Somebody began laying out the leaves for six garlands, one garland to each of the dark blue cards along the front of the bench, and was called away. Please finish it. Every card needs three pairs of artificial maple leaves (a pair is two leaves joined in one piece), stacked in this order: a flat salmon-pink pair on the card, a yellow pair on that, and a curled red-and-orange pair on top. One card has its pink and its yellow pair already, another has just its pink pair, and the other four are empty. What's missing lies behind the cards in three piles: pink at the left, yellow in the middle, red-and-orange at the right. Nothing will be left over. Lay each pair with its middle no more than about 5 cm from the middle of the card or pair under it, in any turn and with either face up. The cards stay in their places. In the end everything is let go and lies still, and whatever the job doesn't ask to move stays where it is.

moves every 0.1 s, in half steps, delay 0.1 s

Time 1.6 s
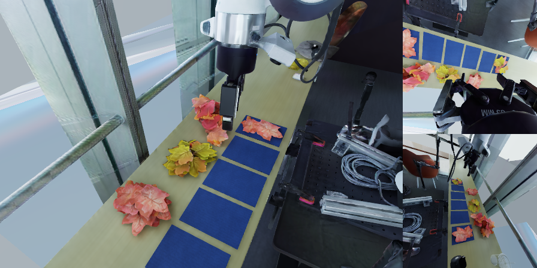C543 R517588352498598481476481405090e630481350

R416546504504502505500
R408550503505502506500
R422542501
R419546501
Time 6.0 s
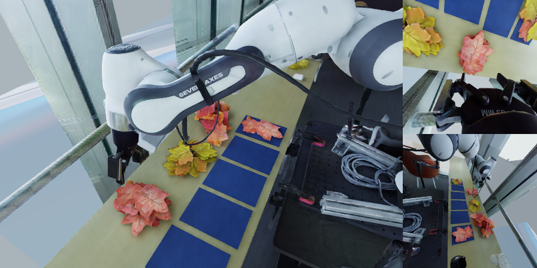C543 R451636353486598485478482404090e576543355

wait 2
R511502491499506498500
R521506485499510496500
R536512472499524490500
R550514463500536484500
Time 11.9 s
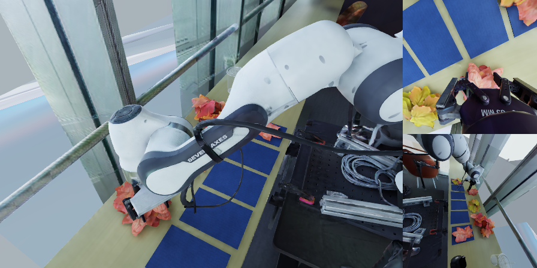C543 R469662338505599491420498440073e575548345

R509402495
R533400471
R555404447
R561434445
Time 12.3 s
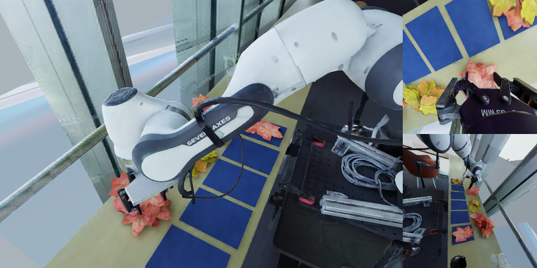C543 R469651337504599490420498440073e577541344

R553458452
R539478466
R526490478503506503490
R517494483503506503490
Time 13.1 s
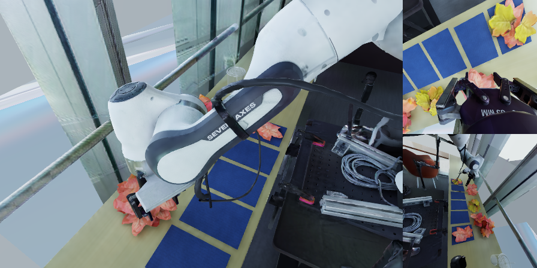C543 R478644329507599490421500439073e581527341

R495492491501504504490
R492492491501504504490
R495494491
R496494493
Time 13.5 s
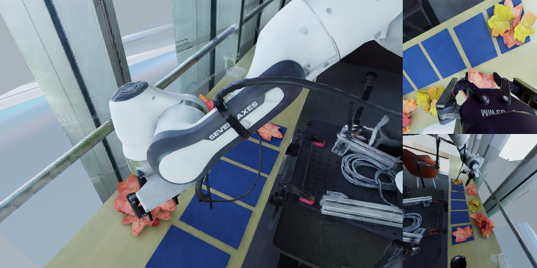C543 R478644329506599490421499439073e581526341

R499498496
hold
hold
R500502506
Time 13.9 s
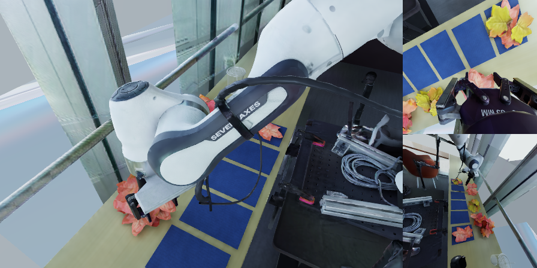C543 R478643328505599490420498440073e581526341

R498502504
R498500504
R498500504
R498500504
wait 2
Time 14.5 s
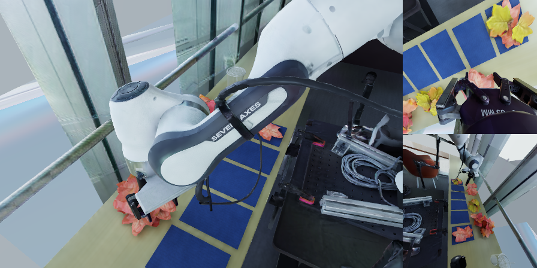C543 R478643328505599491420499440073e581526341

R508506493
R515510484
R537520466503494497490
R555528447505490496490
R557524446505490496490
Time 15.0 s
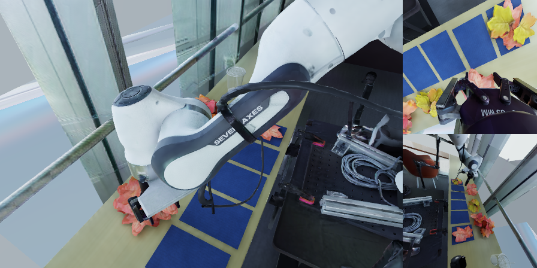C543 R480645326506599491421499439073e582525340

R563526441505488496490
R567526443505486493490
R570528443505486493490
R556520457503488495490
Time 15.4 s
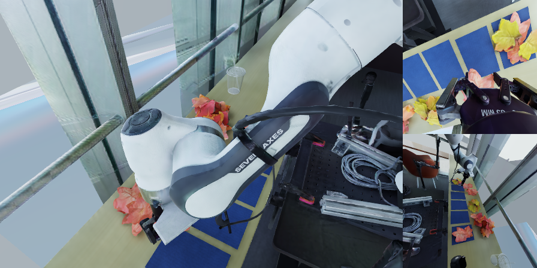C543 R488650317509599494425503434073e583523336

R556524457505488496490
R557526456505488496490
R557528456505488496490
R558532451503488495490
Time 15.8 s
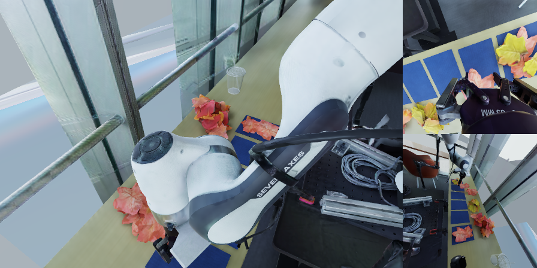C543 R496655310512599496430506429073e584522333

R556536452503486495490
R547534460503490495490
R539536466503492497490
R527536477
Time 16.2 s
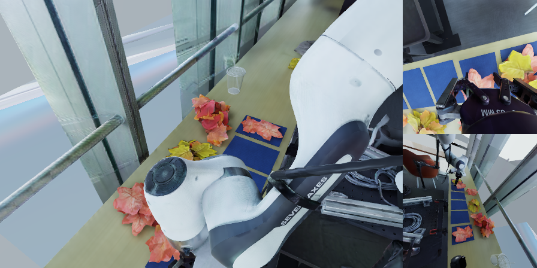C543 R505660303516599498434509425073e585522329

R518536482
R511536488
R503536492
R499536496
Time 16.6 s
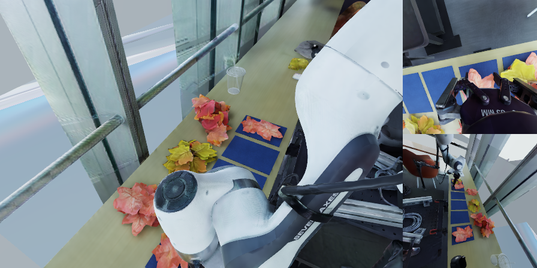C543 R509663300516599499436510424073e585523327

R495534497
R495532497
R492528497
R490526495
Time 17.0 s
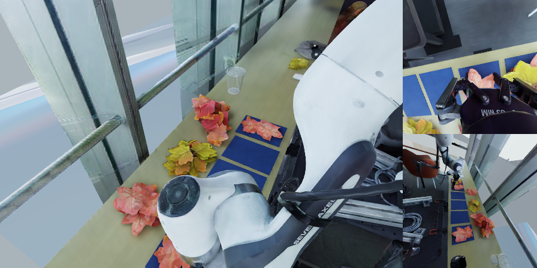C543 R510666300516599499436510424073e585524327

R490524495
R489520496500500500517
R488518495500500500517
R488516495500500500517
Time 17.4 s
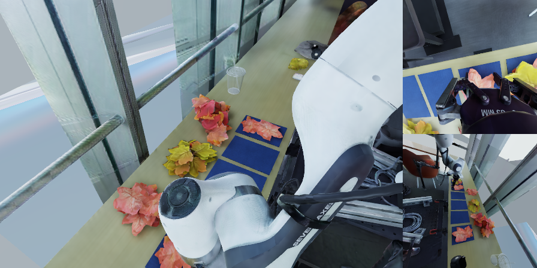C543 R510667300516599499436510424076e584525327

R488514495501500502510
R488514495
R488514495
R489512496
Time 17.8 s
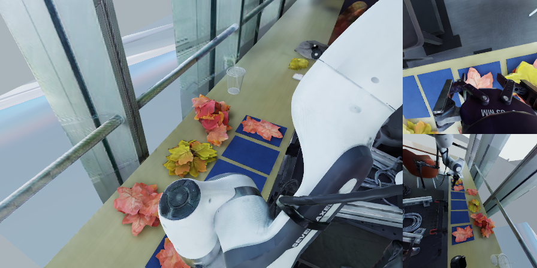C543 R510668300516599499436510424090e584525327

R492508499
R496504501
R497498503
R500496503
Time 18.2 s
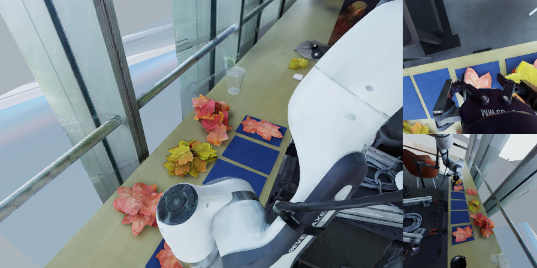C543 R508670299516599499436510424090e583527326

R498484504
R498472504
R495442504
R495412504
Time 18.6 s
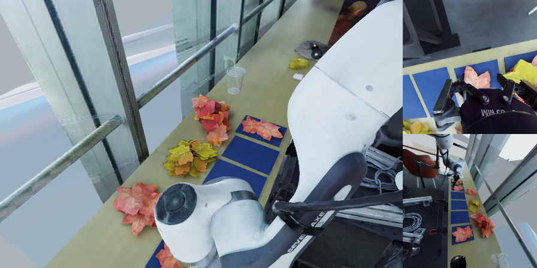C543 R507669299515599499436509424090e584527326

R482408526500500500500
R469414547500500500500
R462430564500498503500
R456448575498496504500
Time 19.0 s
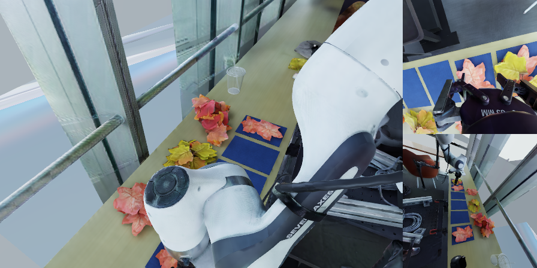C543 R501659301512599500434508425090e585523328

R453460577497496505500
R452464576497494505500
R446464572497494508500
R444464569497494508500
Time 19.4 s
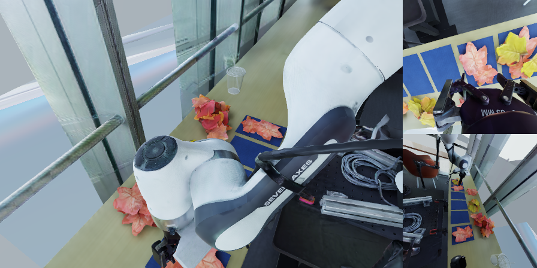C543 R492653312507600500434504425090e584522332

R442466568495494510500
R440470568496494511500
R437472567496494511500
R434476567495494512500
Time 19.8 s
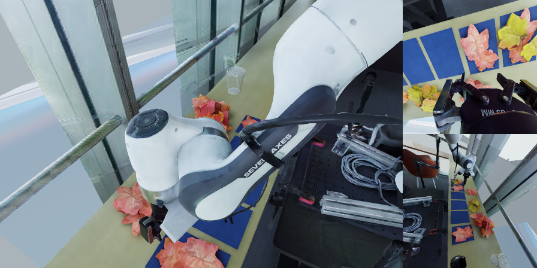C543 R483648323501600499434500425090e584522336

R431480567495494512500
R430482568495494512500
R428484567495494512500
R425482567495494512500
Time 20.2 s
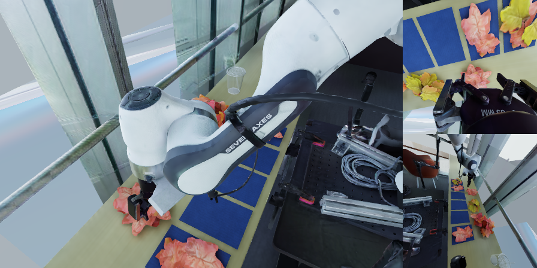C543 R474644333495600499435496424090e582524341

R424482565495494512500
R430484560495494512500
R435486553493494511500
R443488547492494509500
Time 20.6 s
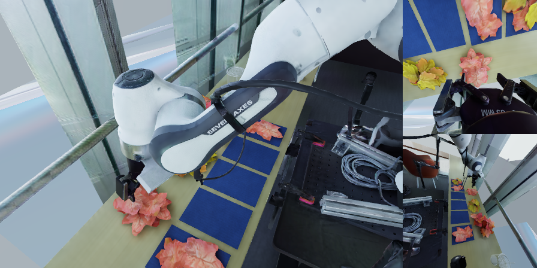C543 R463640343488599499436492423090e580528345

R450490537494494508500
R466494521493494504500
R473496515491496502500
R478496511492496499500
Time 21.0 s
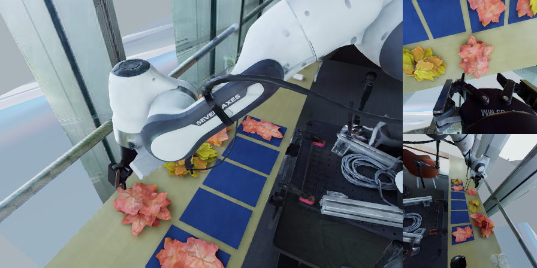C543 R457639350484599500437489423090e579533347

R481496511492496499500
R484494512492496499500
R485496510492496499500
R488496510490496498500
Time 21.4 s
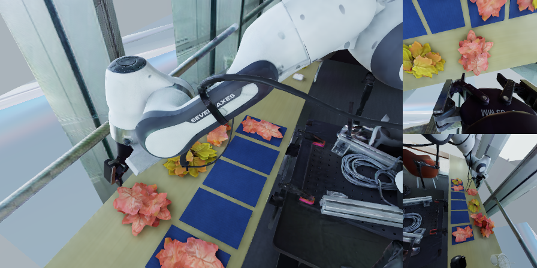C543 R453638352482598500438489423090e578535348

R488496510490496498500
R488496510490496498500
R491498505490496498500
R496500501490496498500
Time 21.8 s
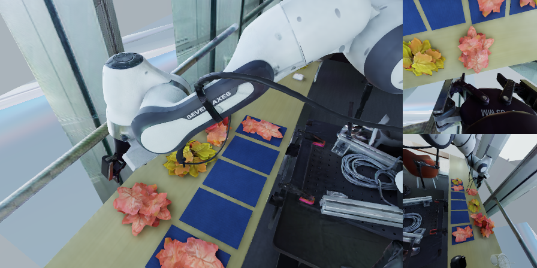C543 R452637355482598500438489423090e577538349

R499500496490496498500
R502500493490496498500
R503500495490496498500
R503500495490496498500
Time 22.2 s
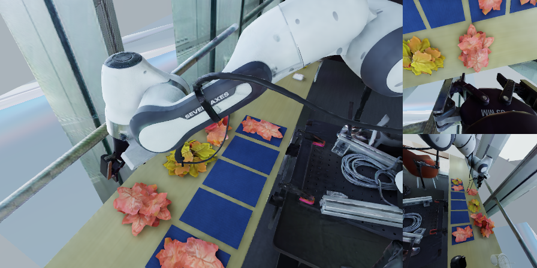C543 R451637355482598500438488423090e577539349

R503500497493496498500
hold
hold
hold
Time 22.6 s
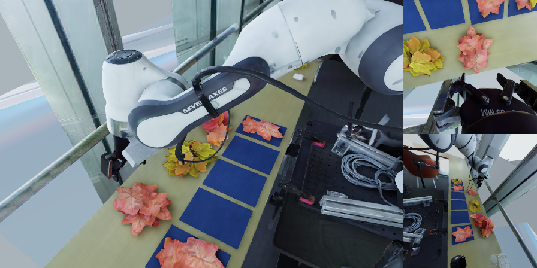C543 R451637355483598496439486422090e577539351

hold
hold
hold
hold
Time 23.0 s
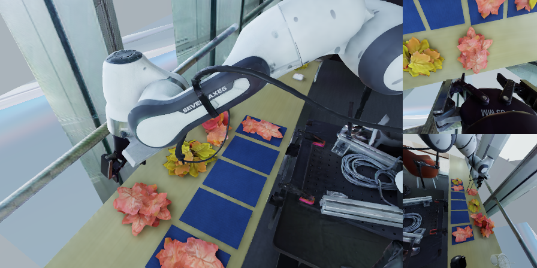C543 R451637354483598495439486422090e577539351

hold
R509502495
R519504489
R544512475500500494500
R568518463499500490500
R564510467499502493500
R572510464499502493500
R582514464499504490500
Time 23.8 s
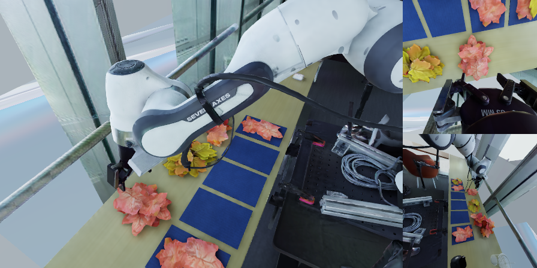C543 R456642350487599495440488421090e577537349

R591520462499504490500
R590534460498504489500
R585548461500506487500
R569538473501506492500
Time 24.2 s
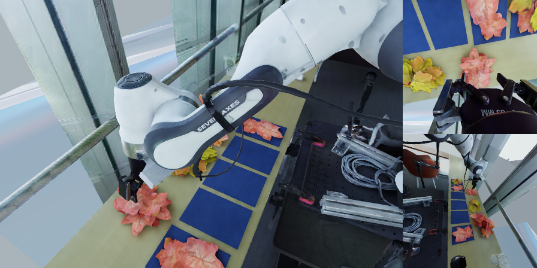C543 R466647344493600493440491421090e578533347

R548542482502506496500
R532544491
R520532496
R513538500
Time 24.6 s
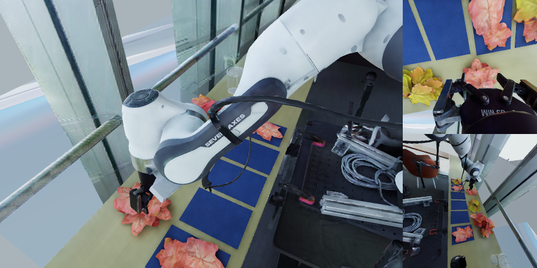C543 R472654341497600493439493421090e578533346

R507538499
R504532499
R502530499
R499526498
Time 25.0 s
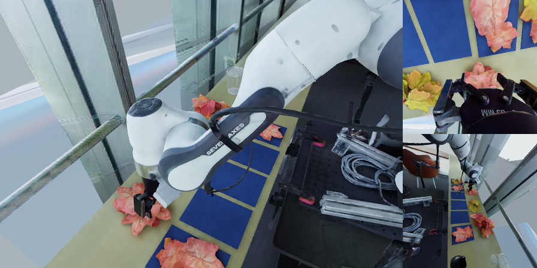C543 R473659341498600493439493421090e578535346

R496522498
R495520497
R492520497
R492518497
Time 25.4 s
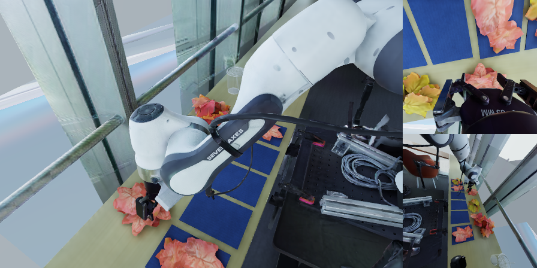C543 R474663341498600493439494421090e577537346

R492518497500504503500
R492518497500504503500
R492512497501504504500
R493508498501504504500
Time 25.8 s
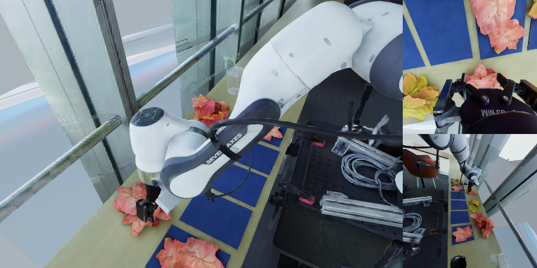C543 R474665340498600493439493421090e577539346

R493504498501504504500
R493502498501504504500
R493500498501504504500
R493502498
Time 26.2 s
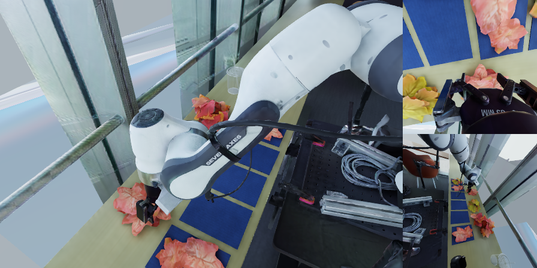C543 R473666340498600493439493421090e577540346

R496502498
hold
hold
hold
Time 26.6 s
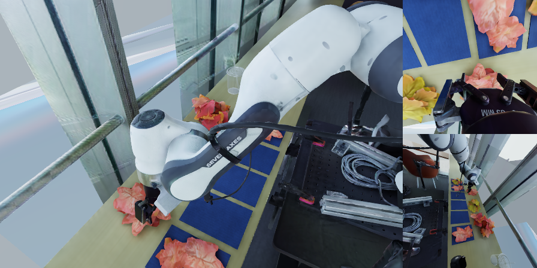C543 R472666340496600493438492422090e577540346

R503500503
R504498505
R504498505
R504498505
R504498505
R503498503502500499460
R503498503502500499460
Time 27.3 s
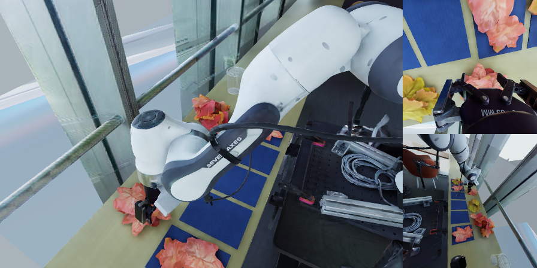C543 R472666340496600494438492422089e577540346

R503498500500500500460
R503498500500500500460
R503498500500500500470
R502498499500500500478
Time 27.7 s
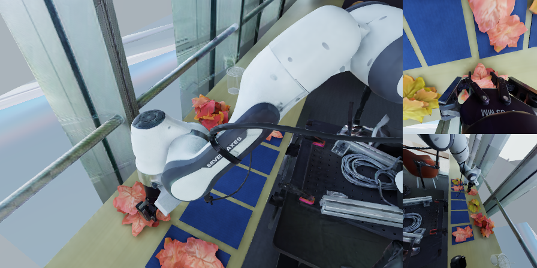C543 R473666340496600494438493422058e577540346

R502498499500500500479
R502498499500500500479
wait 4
R502492499
R502484499
R500466500
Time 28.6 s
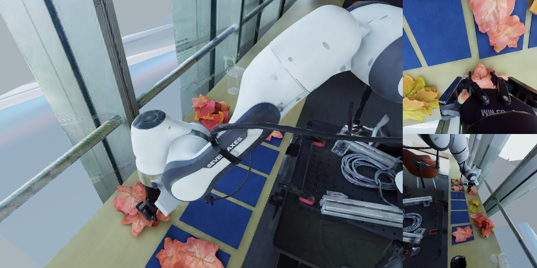C543 R473666340496600494438493422057e577539345

R501450502
R504426502
R510410502
R547406497
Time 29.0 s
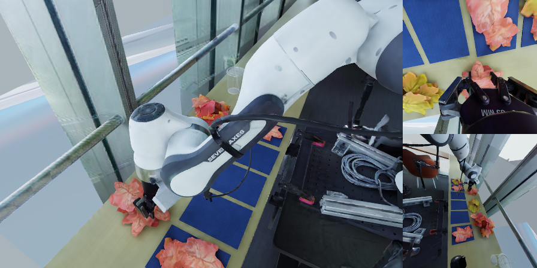C543 R471660340494600494438491422057e578535345

R581410493500500494490
R586436492499500493490
R573458496
R554478498
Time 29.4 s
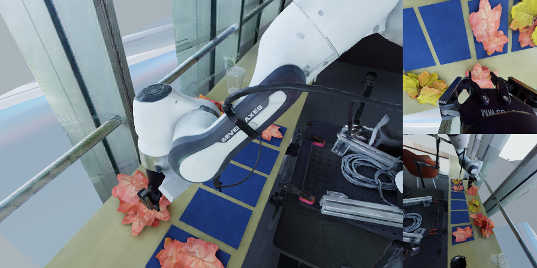C543 R478648339495600494438492422057e582523345

R537490500
R528494499
R517494498
R509494498
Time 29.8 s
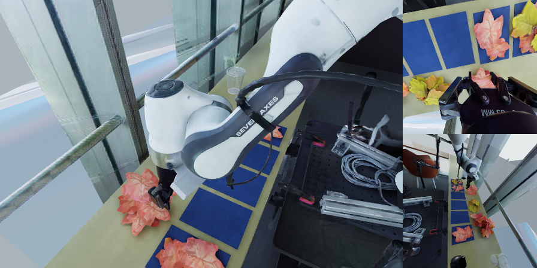C543 R484647339497600494438493422057e585517345

R500492497
R497494497
R495494497
R495494497
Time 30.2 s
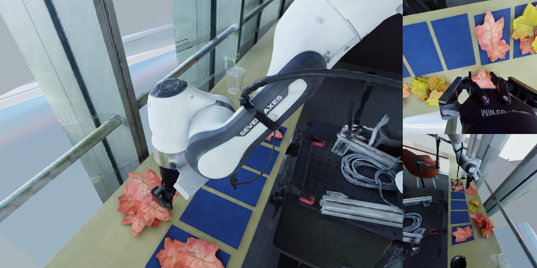C543 R486646339497600494438493422057e586516345

R496496498
R496496498
hold
hold
hold
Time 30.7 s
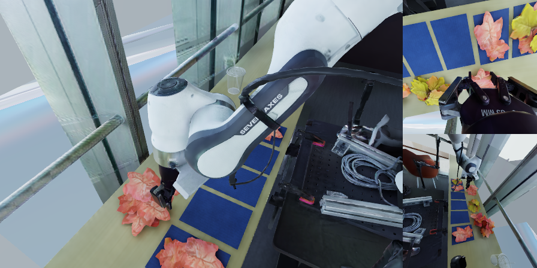C543 R485646338496600494437493422057e586516345

hold
R509504498
R520508496
R548516488502504499490
R574522484503508497490
R568516484503508497490
R578516486504510499490
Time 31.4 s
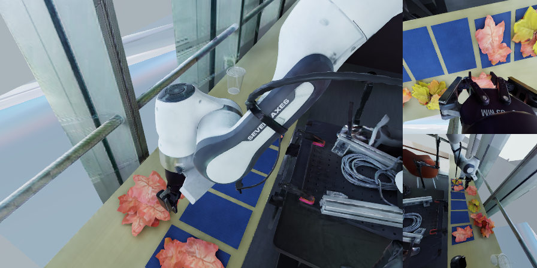C543 R490649337497600494436493423057e587514344

R583514487506512498490
R595518487506512498490
R600520485506514498490
R603522485506514498490
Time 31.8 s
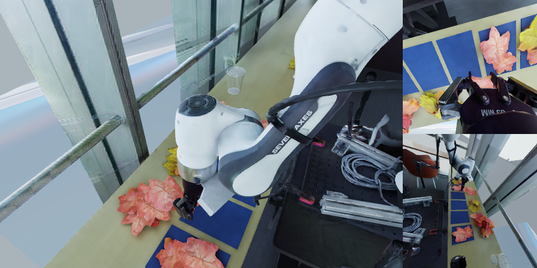C543 R501652334498600496432495427057e590510341

R599522486506514498490
R598524485506514498490
R596526486506514498490
R569516491506510498490
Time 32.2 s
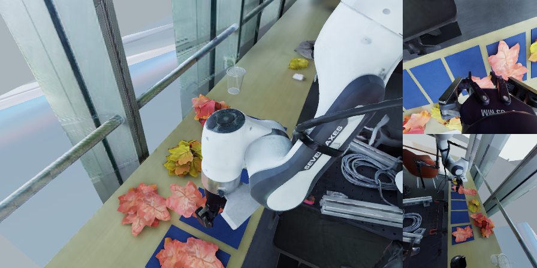C543 R515657331499600498427498431057e593507338

R557516493504508499490
R549516492504508499490
R544520493503506500490
R542522493
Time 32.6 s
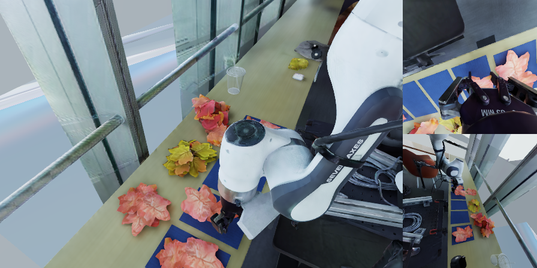C543 R525661329500600500424500434057e595506335

R532524494
R523524496
R513524497
R506526498
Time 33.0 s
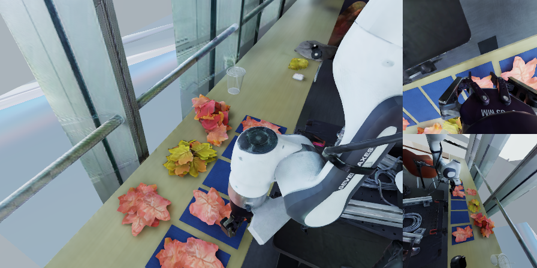C543 R530664329500600501424501435057e595506334

R500526497
R495528497
R493528495
R493528495
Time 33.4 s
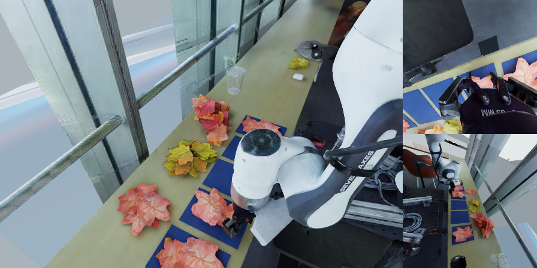C543 R531665329500600501424501435057e594506334

R490526495
R489526493
R489522493500500500524
R488520492500500500524
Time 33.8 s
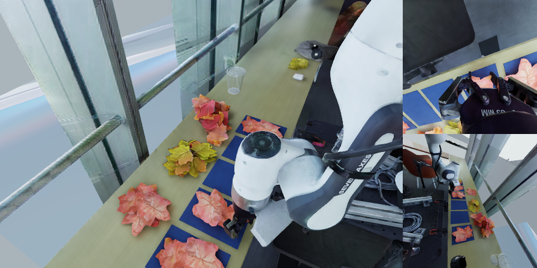C543 R532667329500600501424501435057e594507334

R486518493500500500524
R485516492500500500516
R485516492500500500506
R485516492
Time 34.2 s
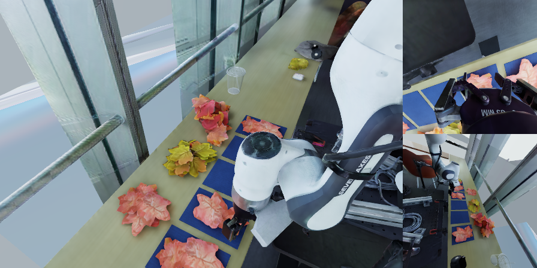C543 R532667329500600501424501435081e593508334

R486516493
R490512495
R495508497
hold
